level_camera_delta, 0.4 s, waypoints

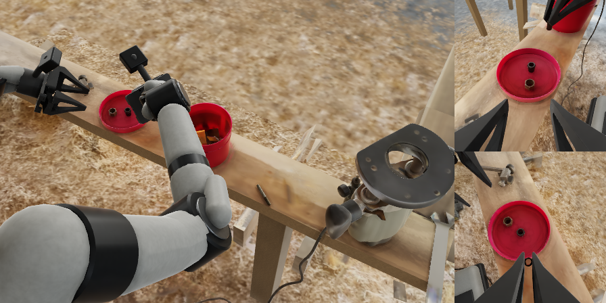R -183 834 727, -45 71 54, 77 0 64, 8. L -325 862 758, 88 47 2, 3 -1 -100, 47. Camera 921, 0 82 58, 100 0 0

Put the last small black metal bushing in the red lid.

R479518512500498501492 L500500500500500500501
